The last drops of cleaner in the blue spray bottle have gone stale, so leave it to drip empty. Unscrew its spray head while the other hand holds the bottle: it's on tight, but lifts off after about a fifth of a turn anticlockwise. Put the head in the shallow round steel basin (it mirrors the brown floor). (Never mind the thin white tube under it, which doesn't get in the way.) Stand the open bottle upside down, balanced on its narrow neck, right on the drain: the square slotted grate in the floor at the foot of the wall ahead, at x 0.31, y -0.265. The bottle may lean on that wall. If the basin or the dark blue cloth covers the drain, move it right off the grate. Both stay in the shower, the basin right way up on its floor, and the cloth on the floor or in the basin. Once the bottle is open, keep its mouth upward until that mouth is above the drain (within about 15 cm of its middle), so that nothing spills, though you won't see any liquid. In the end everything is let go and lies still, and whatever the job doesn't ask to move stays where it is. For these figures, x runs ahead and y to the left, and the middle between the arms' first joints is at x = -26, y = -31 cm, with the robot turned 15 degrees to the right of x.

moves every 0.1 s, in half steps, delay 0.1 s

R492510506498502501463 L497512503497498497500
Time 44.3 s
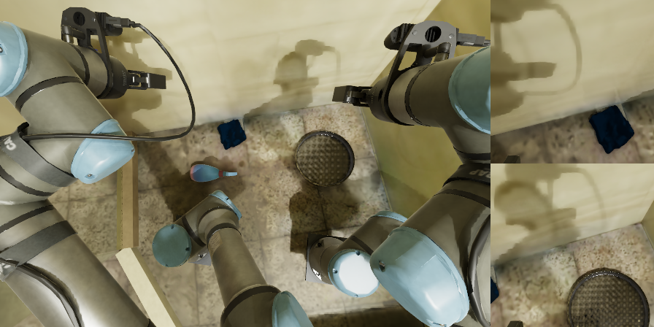C574 R554613318504587549599503486088 L432614333505586551599500490087

R483520511496504501463 L494526505495494494500
R462548523490510503464 L486562509489486486500
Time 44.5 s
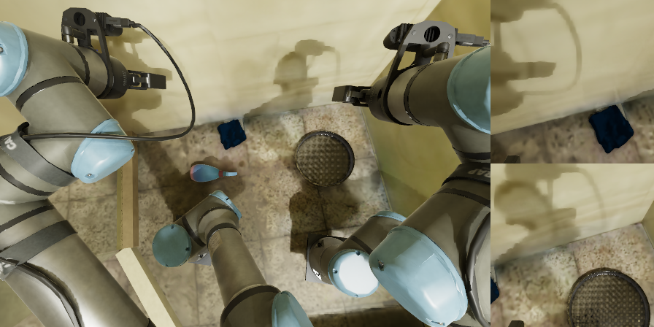C574 R553614318504587549599503485079 L432615333505587550600499491087

R447570533485514504479 L480586514485480481500
R428598544479522507494 L475620513477472475500
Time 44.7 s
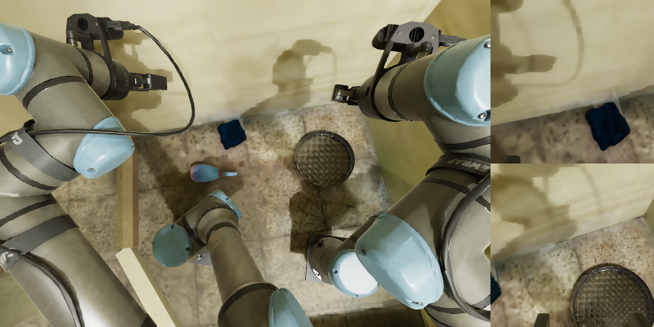C574 R550618321505589546598504482053 L430621334507588547600495495087

R420610548479524507500 L472636513474468472500
R414620547479528507500 L471650506470464470500
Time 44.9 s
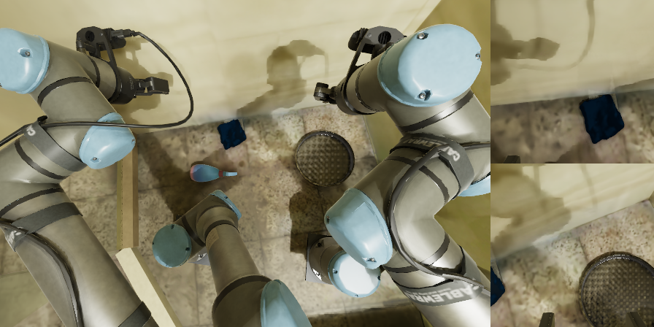C574 R543627325506592539597505475050 L428632335510591541599486505087

R415622544479528507500 L471650503470464470500
R417624540481528505500 L475650495469464471500
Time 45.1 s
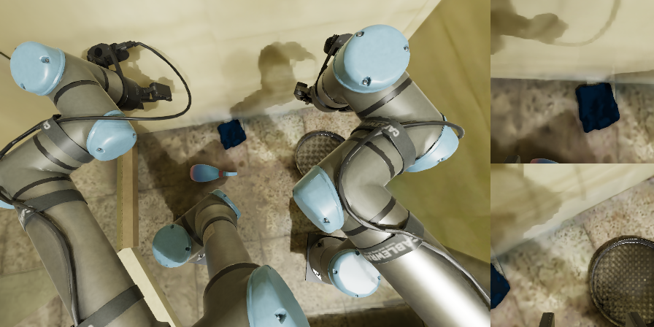C574 R535638329507594533594505466050 L426646336515593534596478518087

R417624537482528507500 L477650491470462473500
R419626533484530506500 L480650482468460474500
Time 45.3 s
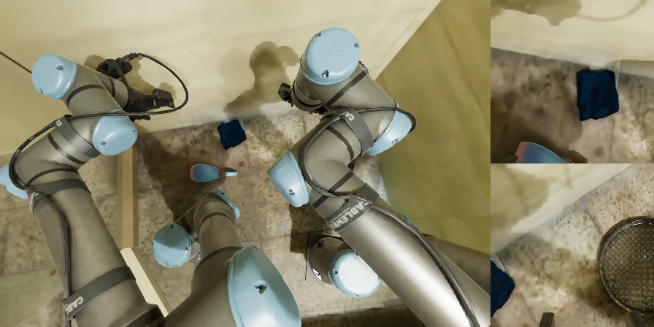C574 R527649333508596526590504457050 L423659335520594527591472531087

R417626532484532506500 L482650478467458475500
R420628529485532504500 L486648470465458477500
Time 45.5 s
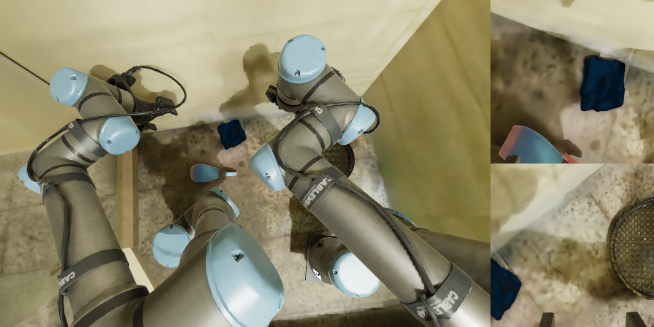C574 R520661336508598520586503448050 L422673334525595520583469546087

R419628528487530506500 L488648466465456477500
R421628526488532505500 L491646458465454477500
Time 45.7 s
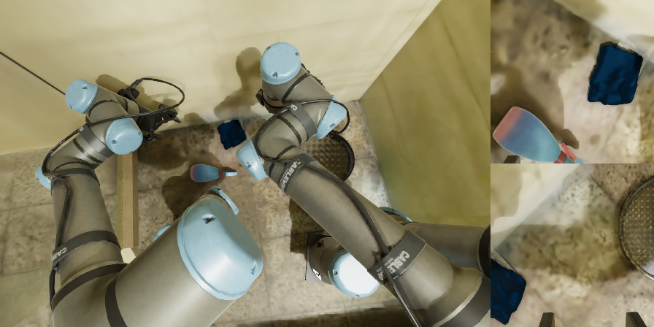C574 R513673338509599515580502440050 L420687331530595513574469560087

R419628525489532506500 L496644454465454477500
R420630522491534505500 L500642446464452478500
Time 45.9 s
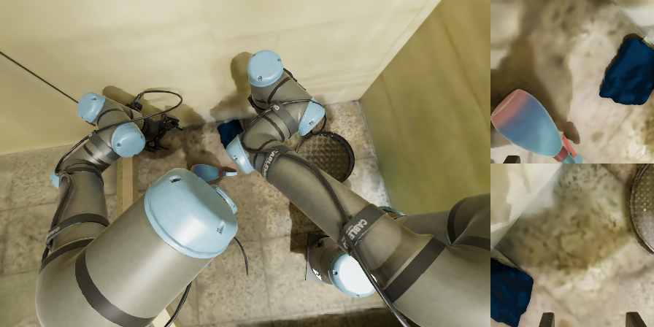C574 R505685341508599510573501432050 L420700327535593508561471573087

R421630521492532506500 L503640443462450479500
R420630519494532505500 L504634439462448482500
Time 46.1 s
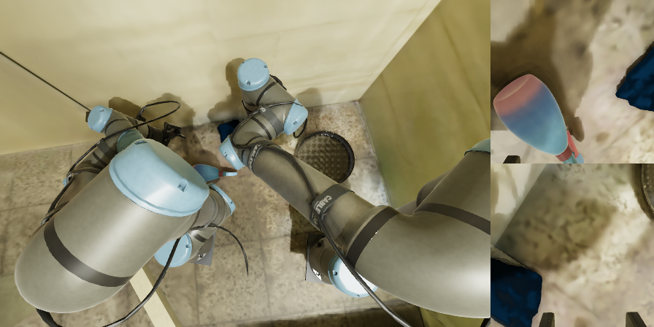C574 R498697343508600506566500425050 L420713322541591503547476585087

R421630521495532507500 L509626441462450482500
R422628518495534507500 L508602450467456485500
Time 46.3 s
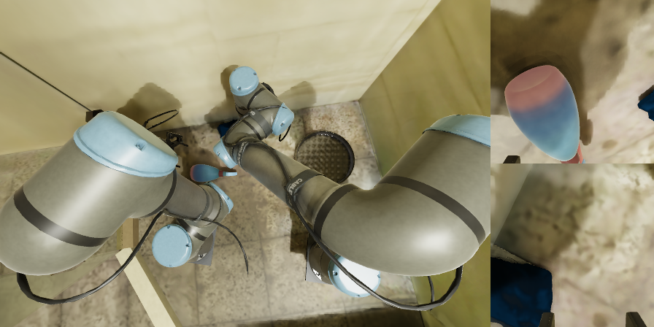C574 R491708345506600504558500418050 L420726317546589499531485594087

R426626517495532509500 L507582458474462488500
R436606514496528508500 L503552472484474493500
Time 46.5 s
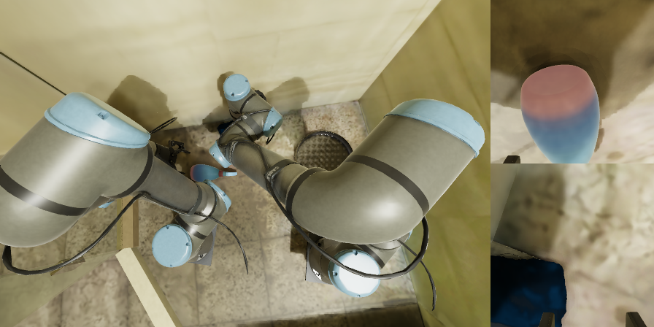C574 R484720346504600502548499413050 L421735312551586497517494598087

R448590512498522507500 L503536479489482496500
R464558509498516504500 L502516493494494499500
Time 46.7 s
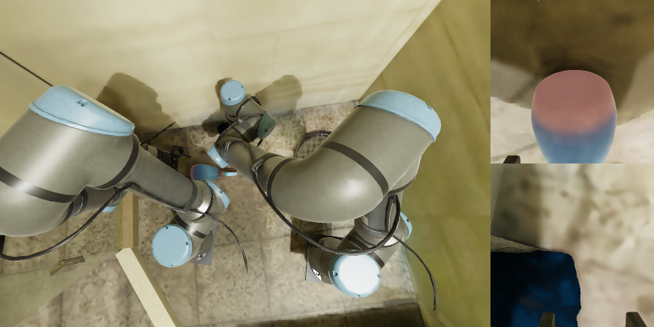C574 R478730348502600500541500409050 L421740310553585497509498600087

R475540505500510503500 L502508496
R488516502
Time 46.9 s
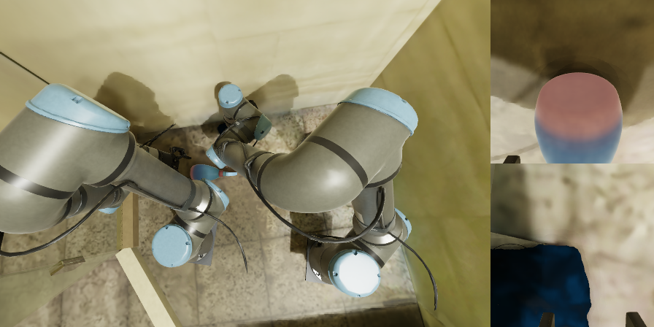C574 R475735348500600500536500407050 L422741309553585496507500600087

R496508501
hold
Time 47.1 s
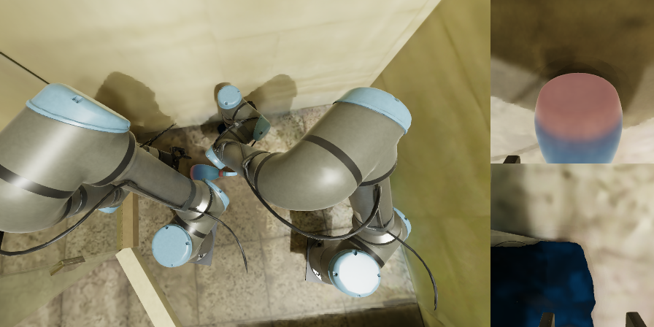C574 R474736348500600500535500406050 L422741309553585496507500600087

hold
hold
